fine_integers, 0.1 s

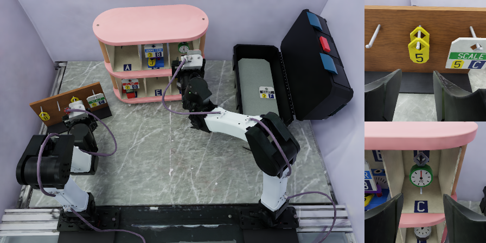R 478 -25 293, 98 6 21, 6 -100 2, 52. L 367 375 115, 91 41 -4, 41 -91 -1, 41. Camera -185 13 961, 52 -3 -85, -2 -100 2
47771,-2497,29334,-19571,-832,-24190,5225,36657,37532,11471,-20338,-4239,-19406,4070

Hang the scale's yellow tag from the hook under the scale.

47770,-2498,29347,-19575,-809,-24178,5229,38036,37859,12244,-20139,-4322,-19864,4162
